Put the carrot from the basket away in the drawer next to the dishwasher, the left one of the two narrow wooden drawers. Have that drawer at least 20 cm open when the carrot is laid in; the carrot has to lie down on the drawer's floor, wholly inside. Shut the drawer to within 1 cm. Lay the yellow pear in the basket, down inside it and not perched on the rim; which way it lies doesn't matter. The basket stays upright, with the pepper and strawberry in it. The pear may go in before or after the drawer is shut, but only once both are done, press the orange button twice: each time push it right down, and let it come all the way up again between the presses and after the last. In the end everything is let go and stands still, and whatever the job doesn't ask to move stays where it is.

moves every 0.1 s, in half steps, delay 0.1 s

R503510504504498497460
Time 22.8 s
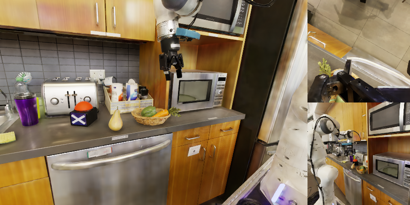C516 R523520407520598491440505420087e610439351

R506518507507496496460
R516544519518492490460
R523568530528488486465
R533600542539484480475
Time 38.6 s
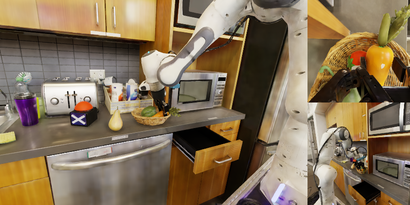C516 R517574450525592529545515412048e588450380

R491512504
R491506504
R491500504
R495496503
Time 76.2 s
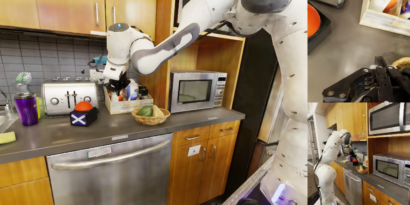C516 R448545440479581554581483556000e575460386

R294506500504478540500
R304508502506480538500
R330512507509484535500
R350512513513486532500
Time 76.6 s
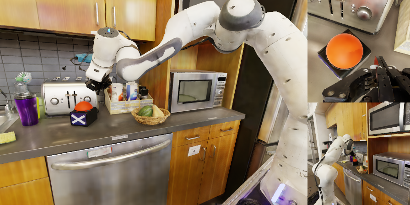C516 R423545440461576553576494564000e564473391

R384510510512490526500
R411506506509492523500
R438498499506494517500
R458492493505496513500
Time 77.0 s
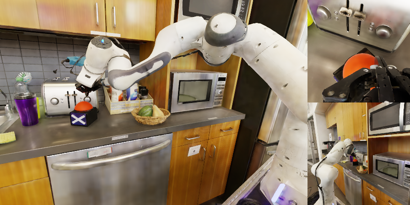C516 R411548443454570554574498567000e557482392

R469490488504496511500
R472490485504496509500
R476492483504496509500
R478494482504496507500
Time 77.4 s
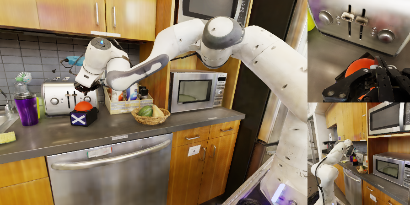C516 R410547444452569554574499567000e555484391

R483498485503498505500
R488500490
R493500497
hold
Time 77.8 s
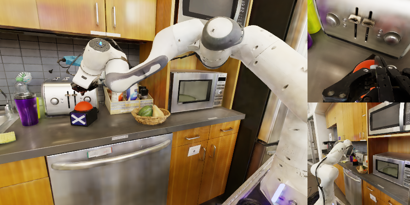C516 R407547441450567555573499568000e554485390

R501500504
R503500504
hold
hold
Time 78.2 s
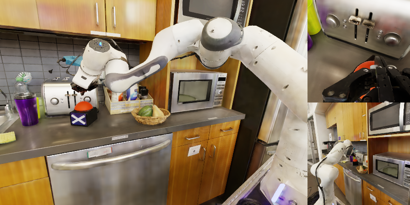C516 R407547442450567555574500568000e554485390

hold
R504508499
R506516499
R506526499
R505532497
R505532497
R505530495
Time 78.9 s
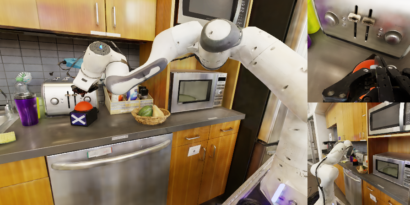C516 R407550443450567555574500568000e554486391

R505526495
R505524493
R509530492
R512540491
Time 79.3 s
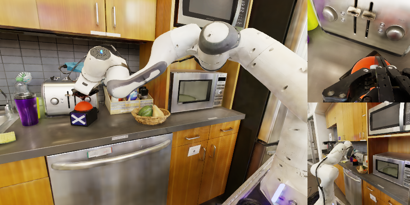C516 R407554442450567555574500568000e553488391

R512532491
R512526491
R514522491
R514522491
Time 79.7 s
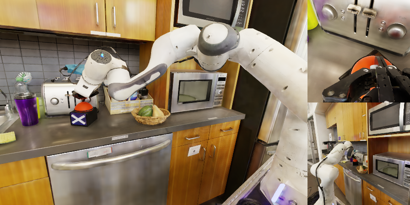C516 R407555443449566555573500568000e553488391

R514522489
R514522489
R514522489
R514522489
R509500492
R505478493
R505462493
R505448493
R507448494
R507452496
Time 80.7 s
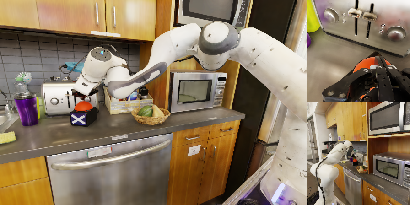C516 R406551442448566555574502568000e553487391

R510466498501500494500
R512478499500500492500
R512494499500500492500
R512504499498500492500
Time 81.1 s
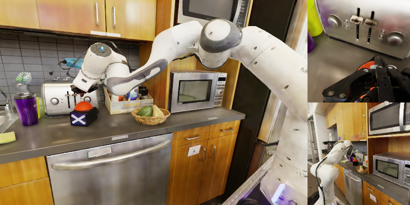C516 R406549442447565555573502568000e554486390

R512516499498500492500
R512528499498500492500
R512534499500500492500
R511532502501500494500
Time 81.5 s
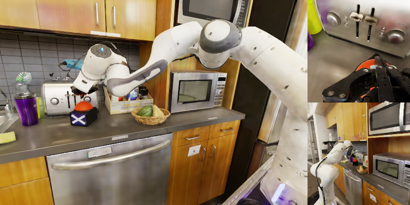C516 R407552442448566554573502568000e553487391

R512534499
R513536495
R511526494
R511522494
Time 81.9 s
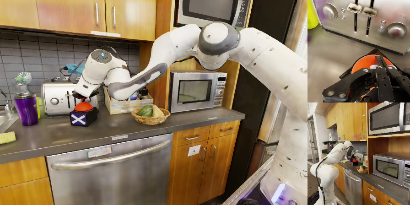C516 R407555442448566555573501568000e553488391

R513522493
R513522493
R513522493
R513522493
R513522493
R513522493
R513510493
R513498493
R516460490497500496540
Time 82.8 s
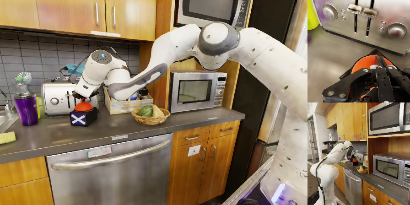C516 R407555442448566555573501568000e553487391

R520422490497500496540
R537390482497500496540
R555374478499500494540
R565398478500500490540
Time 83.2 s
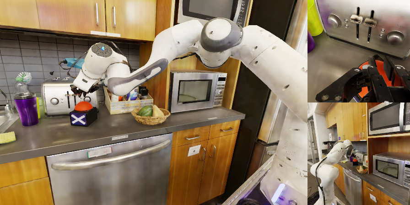C516 R407544441446565554573504568029e555483390

R569430479501500487540
R559466481501500487540
R548490486499500488540
R539500490499500488533
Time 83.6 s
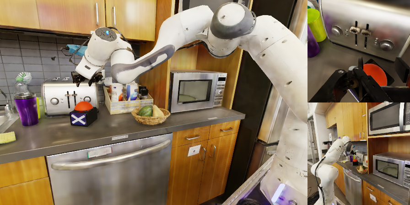C516 R412535439446564555573503568063e560475389

R531500491498500490524
R527496492498500490516
R525492493498500492507
R522490495500500492500
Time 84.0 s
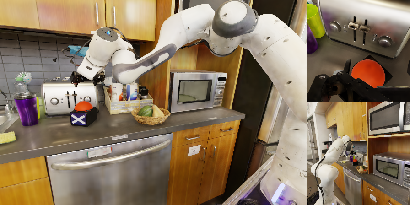C516 R414536439448566554573502568088e561473388

R516492497501500494500
R510496498
R504502499
R500504500
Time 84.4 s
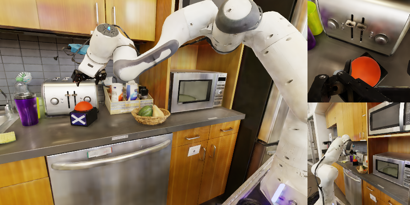C516 R416534438450567554573500568088e563471388

R496504503
R496502503
R495500503
R494500501
R494500501
R494500501
R494500501
R494500501
R494500501
R494500501
R494500501
R494500501
R494502499
R494502499
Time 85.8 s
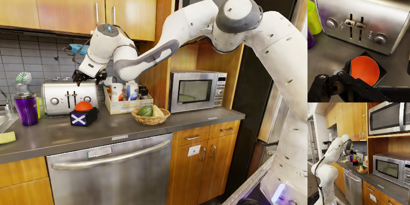C516 R416534439450567554573500568088e563471388

R496502499
R496502499
R497500496
hold
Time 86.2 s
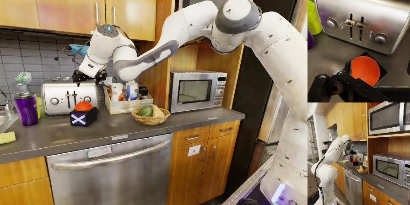C516 R416535439450567554573500568088e563471388

hold
hold
hold
hold
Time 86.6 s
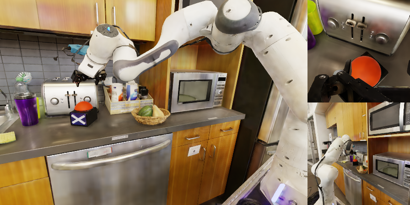C516 R416535438450567554573500568088e563472388

hold
hold
hold
hold
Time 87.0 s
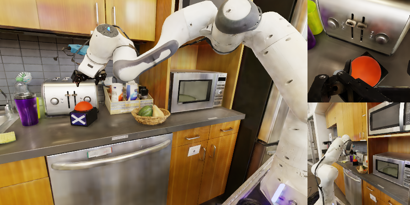C516 R416535438450567554573500568088e563472388

hold
hold
hold
hold
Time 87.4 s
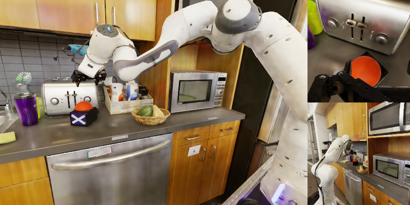C516 R416535438450567554573500568088e563472388

hold
hold
hold
hold
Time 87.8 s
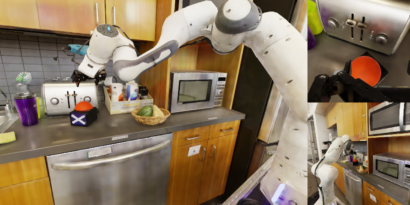C516 R416535438450567554573500568088e563472388

done
